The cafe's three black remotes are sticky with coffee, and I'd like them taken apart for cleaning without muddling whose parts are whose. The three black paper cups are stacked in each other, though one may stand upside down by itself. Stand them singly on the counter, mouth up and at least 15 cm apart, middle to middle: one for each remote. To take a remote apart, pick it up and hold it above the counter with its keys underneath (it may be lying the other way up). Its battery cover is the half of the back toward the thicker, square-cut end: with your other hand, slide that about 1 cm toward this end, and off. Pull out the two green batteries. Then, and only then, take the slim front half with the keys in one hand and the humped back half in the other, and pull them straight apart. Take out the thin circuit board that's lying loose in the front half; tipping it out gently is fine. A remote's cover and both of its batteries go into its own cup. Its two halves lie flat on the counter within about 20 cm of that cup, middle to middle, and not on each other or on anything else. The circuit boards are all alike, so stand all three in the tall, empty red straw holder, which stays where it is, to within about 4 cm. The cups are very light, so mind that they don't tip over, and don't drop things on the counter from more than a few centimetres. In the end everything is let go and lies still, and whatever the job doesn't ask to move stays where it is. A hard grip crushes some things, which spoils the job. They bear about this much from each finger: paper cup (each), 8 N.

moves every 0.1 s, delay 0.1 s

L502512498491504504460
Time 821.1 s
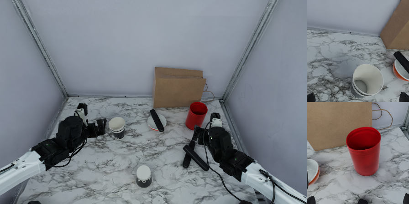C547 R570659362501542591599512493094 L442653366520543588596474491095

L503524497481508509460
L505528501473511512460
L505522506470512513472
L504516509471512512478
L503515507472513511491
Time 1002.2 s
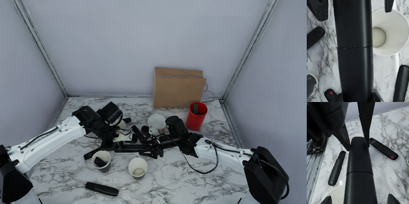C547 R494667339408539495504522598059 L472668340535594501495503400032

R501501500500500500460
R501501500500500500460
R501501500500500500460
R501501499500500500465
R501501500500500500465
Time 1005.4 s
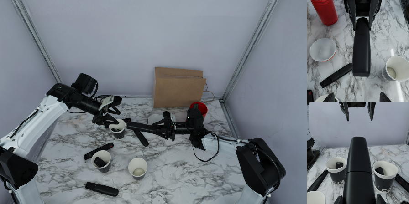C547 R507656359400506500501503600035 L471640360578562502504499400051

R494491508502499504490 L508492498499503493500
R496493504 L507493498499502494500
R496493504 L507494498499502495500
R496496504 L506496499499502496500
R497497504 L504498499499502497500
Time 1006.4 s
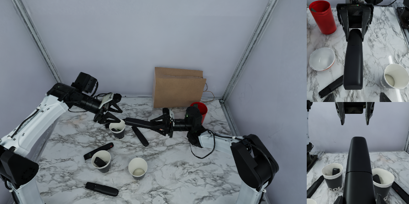C547 R505654361400502500500501600035 L473638360582557500501498400051

hold
L510507504499499502500
L520513509
L526518510499499503500
L528521508499499503500
L521518504500499503500
L514514501501499503500
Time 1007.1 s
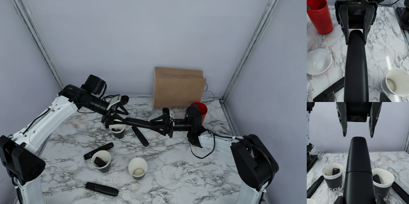C547 R505654361400502500500501600035 L481644362582557496499494400051

L507512501501498503500
L502513502500498504500
L500510502500498504500
L499508502501498504500
L499508502501498504500
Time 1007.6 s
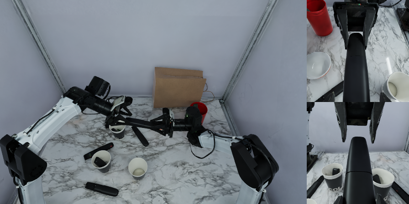C547 R505654361400502500500501600035 L483645362582557496499494400051

L499508502501498504500
L500507501501499503500
L500506500
L500504499
L500502500
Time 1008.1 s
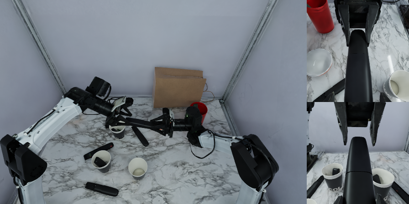C547 R505654361400502500500501600035 L483647362580559498501495400051

hold
hold
hold
L500499499500500500460
L500499499500500500460
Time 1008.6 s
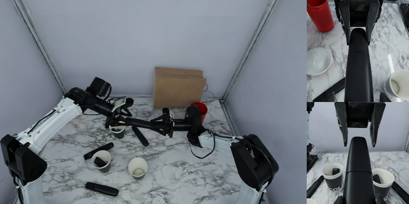C547 R505654361400502500500501600035 L483647362580560498501495400034

L500499499500500500464
L500499499500500500469
L500499499500500500469
L500499499500500500469
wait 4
L495499498
L489498496499501500490
L484493498
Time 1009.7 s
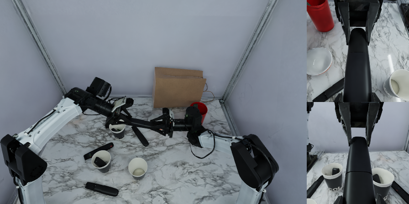C547 R505655361400503500500502600035 L483647362580560498501494400032

R500498499 L479486500500500499490
R501497500 L481485499
R502497500 L483485499
R503498501 L485486499
R504498501 L486486499
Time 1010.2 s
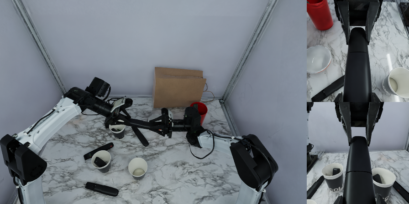C547 R504655361400503500500502600035 L481647362580560497501494400032

R503498500 L486486499
R503498499 L487487499
R502500498 L489489499
L497492499
L506496497
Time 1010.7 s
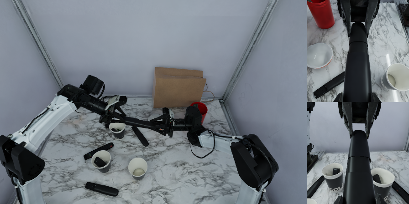C547 R505654361400502499499502600035 L475644362580560498502493400032

L509498498
L508499499
L507499500
L506499500
L504499501
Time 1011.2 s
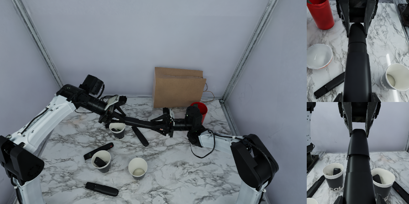C547 R505654361400502498498502600035 L477644362580559497501495400032

L501500502
L500501502
hold
hold
hold
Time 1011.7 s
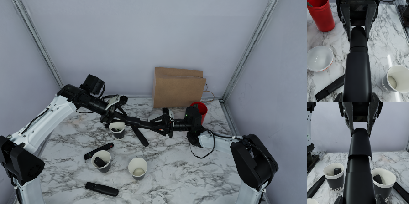C547 R505654361400502499499502600035 L477643362581559498501495400032

hold
L499502500
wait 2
L499502500
L497500498499500502490
L495498496497500503490
L493493494496500504490
L490489494495500505490
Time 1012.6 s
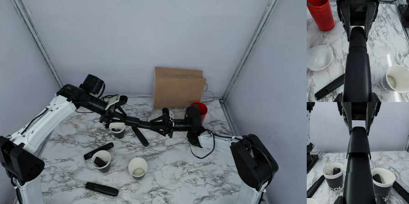C547 R505655361400503499499502600035 L477640361580559498502495400032

L489492494495500510490
L489500494494499514490
L494511484495498522490
L498519472496497528490
L509532455498498534490
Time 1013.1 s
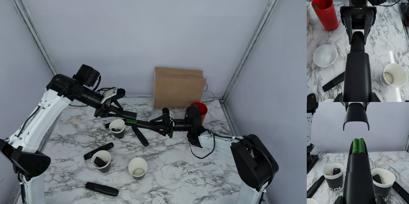C547 R505654361400502499499502600035 L475632358573568502504499400032

L516542445499497538490
L516558443499496541490
L511562444500495541490
L509565453503496539490
L511567463505496537490
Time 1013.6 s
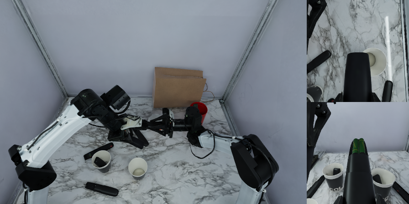C547 R505654361400502499499502600035 L488650331534594499498500400032

L510574481504497530490
L510587495503497526490
L504593504500497522490
L503587510501497517490
L502569507501498512490
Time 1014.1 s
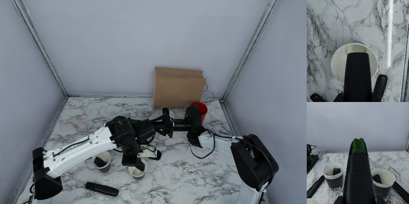C547 R505654361400502499499502600035 L491677325508600500498500400032

L501555504500499510490
L499543501500500509490
L497538499499500510490
L494531498498500509490
L493526498498500508490
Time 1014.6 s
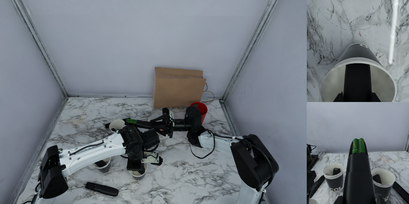C547 R505654361400502499499502600035 L492686326504600501498501400032

L492521498498500508490
L492519499498500507490
L492518498499500507490
L492518498499500507490
L493517498498500507490
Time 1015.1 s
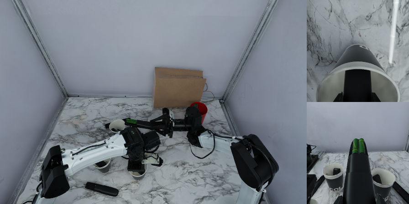C547 R505654361400502499499502600035 L491688326502600500498501400032

L495512499499500505490
L497506499499500503490
L498499499
L499496499
L499496499
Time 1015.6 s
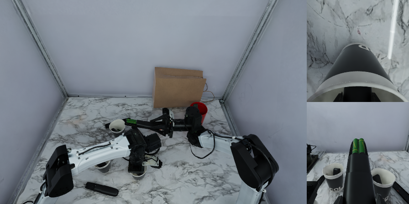C547 R505654361400502499499502600035 L491692325498600499498499400032

L499496499
L499497499
L499496499
L499497499
L500497500
L500497500
L500497500
L500497500
L501497500
L501497500501500499514
L501497500501500499508
L500497501500500499508
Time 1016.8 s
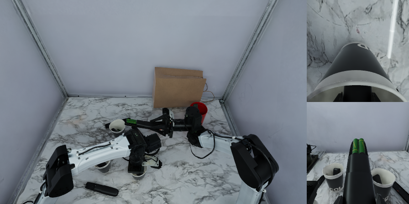C547 R505654361400502499499502600035 L490692325498600499498499400041

L500497501
L500497501
L500498501
L500498501
L496483498499501499500
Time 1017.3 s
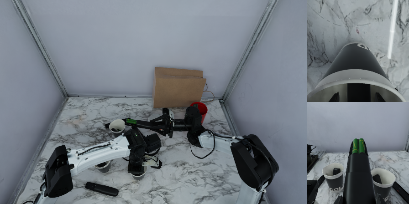C547 R505654361400502499499502600035 L490691325498600499498499400040

L493467494497501498500
L494441496496502489500
L498419500495502480500
L496409510494501472489
L493409518494501469489
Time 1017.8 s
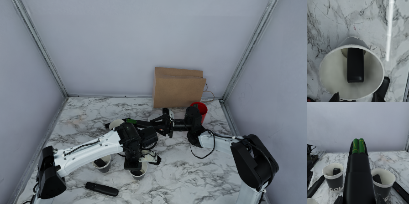C547 R505654361400502499499502600035 L489671325512599498498499400037

L491418527494502468493
L494427531494504469500
L498436538496506467500
L501443543499507465500
L497469553498507468500
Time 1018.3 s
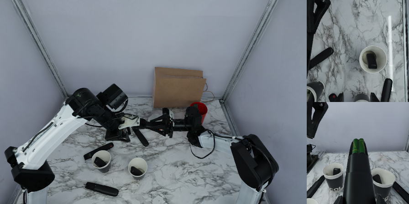C547 R505654361400502499499502600035 L481635342555583503502503400030

L494488564497506470500
L496506559495505477500
L500516550495504483500
L507518532495505489500
L511515520497505492500
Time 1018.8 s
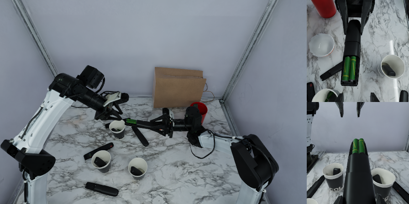C547 R505654361400502499499502600035 L474636359569573502505497400030

L512510513498505494500
L511506511499504494500
L510506510499503495500
L509507509498503495500
L509508509498503496500
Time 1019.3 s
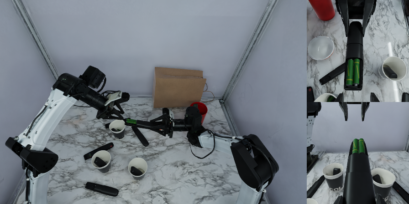C547 R505654361400502499499502600035 L475636360570571500503496400030

L508508510498503496500
L507507509499502496500
L504505507499501497500
L501500503
L500498501
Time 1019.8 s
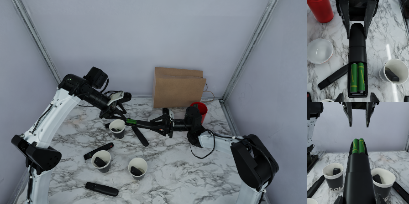C547 R505654361400502499499502600035 L477638362572569497501494400030

hold
hold
hold
hold
hold
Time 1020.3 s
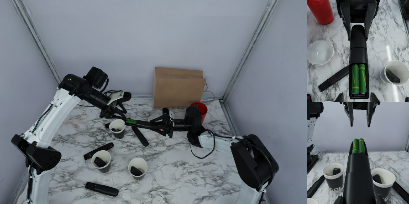C547 R505654361400502499499502600035 L478639362573568497501494400030

L499498499
L499498499
L499498499
L499498499
L513500502502499498500
L527502506504498495500
L529508502503499496500
L526509498503500497500
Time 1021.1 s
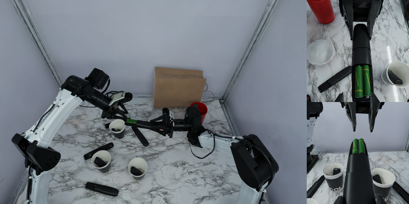C547 R505654361400502499499502600035 L481643364574568497502493400030

L517505495503500498500
L508502496503499498500
L503498497503499499500
L502497497502499500500
L502497497
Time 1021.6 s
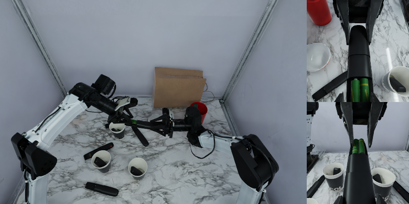C547 R505654361400503499499502600035 L484647362574567496501493400030

L502498497
L502498497
L502497498
L502496498
L502496497
L502496498
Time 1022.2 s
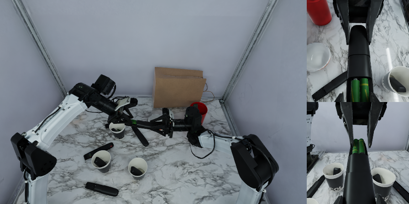C547 R505654361400503499499502600035 L484647362574567496501493400030

L502496498
L501497499
L500498500
hold
hold
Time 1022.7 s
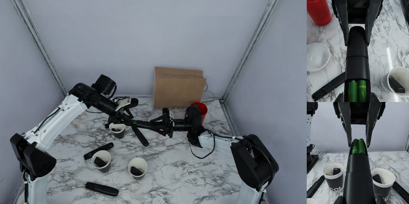C547 R505654361400502499499502600035 L485646362574567497502494400030

hold
hold
hold
L500500500500500499483
L500500500500500499483
L500501500500500500489
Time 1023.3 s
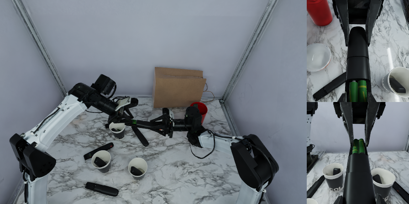C547 R505654361400502499499502600035 L485646362574567498502495400019

L500501500500500500494
L500501500499500500494
L500501500499500500494
L500501500499500500504
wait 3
L500499498
L499498496497500501500
L499492496497500501500
L499487496497500501500
R501501501 L500485500499500501500
R502501502 L501492504498500501500
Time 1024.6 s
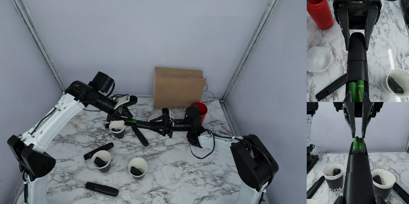C547 R505654361400502499499501600035 L484637361576565501502499400013

R502501502 L501506504496500502500
R502501502 L501515504494500503500
R502501502 L501517501494501503500
R501501502 L501516502495501503500
L502514502496501502500
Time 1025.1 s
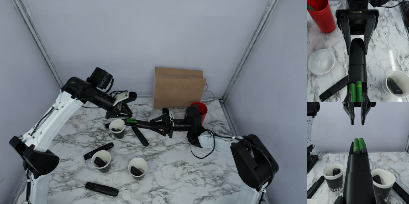C547 R505654361400502499499502600035 L484637361575566499502497400013

L502512503497501502500
L502510502
L501507501
L501503500
hold
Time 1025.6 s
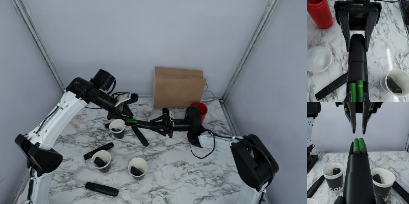C547 R505654361400503499499502600035 L485640362574567497502494400013

hold
hold
hold
hold
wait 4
L502498503501498498518
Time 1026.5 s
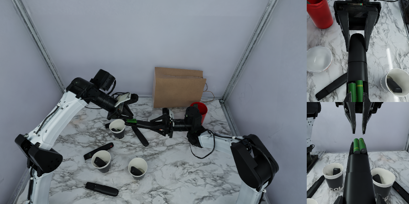C547 R505654361400503499499502600035 L485640362574567497501494400016

L503498506503495497518
L504502505502496497512
L502501502502497497500
L501495501504497497500
L500496499505498497500
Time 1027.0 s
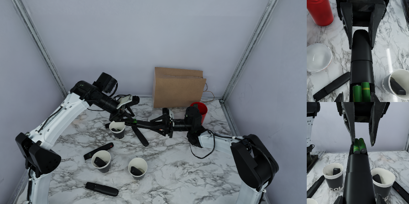C547 R505654361400503499499502600035 L486646364574567497503493400030

L499496497504498498500
L499497497503498498500
L499496497503498499500
L498497495
L498497495
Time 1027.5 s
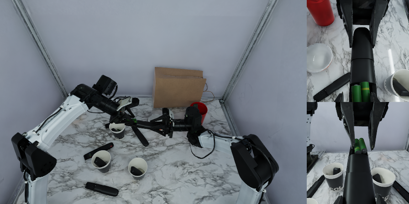C547 R505655361400503499499503600035 L486648363575566499503494400030

L498496495
L498496495
L498496495
L498496496
L498496496
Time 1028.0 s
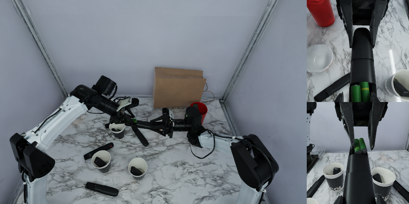C547 R505655361400503499499503600035 L486648363575566499503495400030

L498496496
L498497498
L498497500
R500503499 L498498502
R500503499 L499499503
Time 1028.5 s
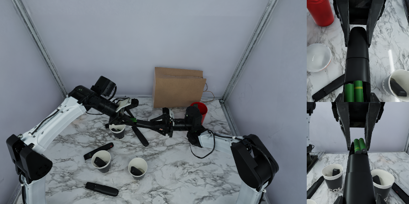C547 R505654361400502499499501600035 L485647362575566500505495400030

R500503499 L500500502
R500503499
R500503499
R500503499
R500503499
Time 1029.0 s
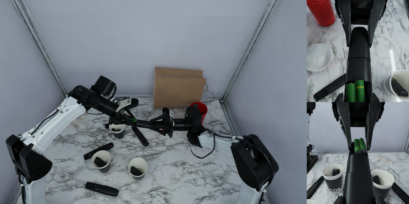C547 R505654361400502499499501600035 L485647362575567501505496400030

R501503499 L500500501
R501503499 L500499502
R501503499 L500499502
R500503499 L500499501
R500503499 L501499501
R500503499
R501503499
R501503499
R500503499 L500502500
R500502500 L500504500
L500505500
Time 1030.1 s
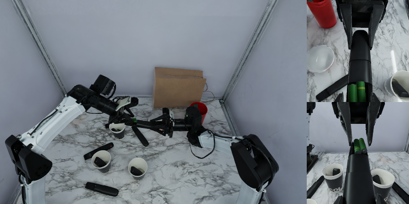C547 R505654361400502499499501600035 L485645362575566501505497400030

L501504500
L501505501
L501505501
L501504501
hold
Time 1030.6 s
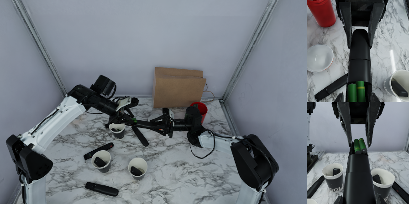C547 R505654361400502499499502600035 L485646362575567501505496400031

hold
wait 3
L500501500
L500500500499500500482
L500501500499500500482
L500501500499500500488
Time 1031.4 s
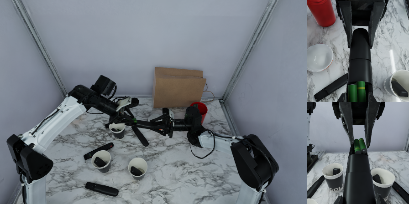C547 R505654361400502499499502600035 L485646362575567501505495400019

L500500499499500500494
L500500499499500500494
L500500499500500500494
L500500500500500500504
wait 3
L499498499499500500500
L499497498
L500493499
L501489500
L501490500
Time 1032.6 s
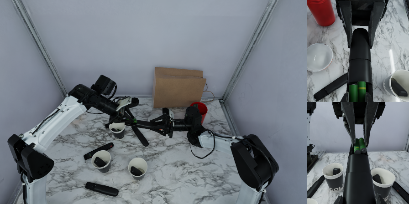C547 R505654361400502499499502600035 L486645363574567500505495400019

L500494499
L499499497
L499500497
L500499498
hold
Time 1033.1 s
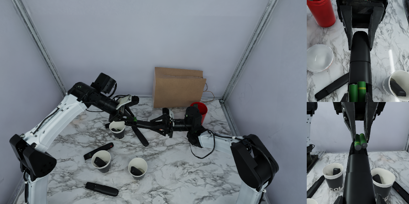C547 R505654361400502499499502600035 L486644363574567500505495400019

hold
L498497497
L497496495498500500500
L495492494497500502500
L494487494497500503500
L495480489501500505500
L494481481503500508500
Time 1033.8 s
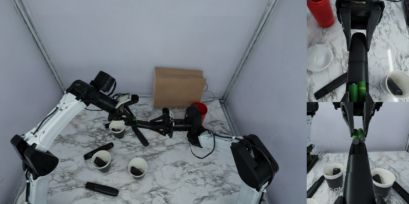C547 R505654361400502499499502600035 L485639362574567500505494400019

L497497472503499513500
L502509467503499517500
L504524465504499518500
L502525464506498517500
L499531462508497518500
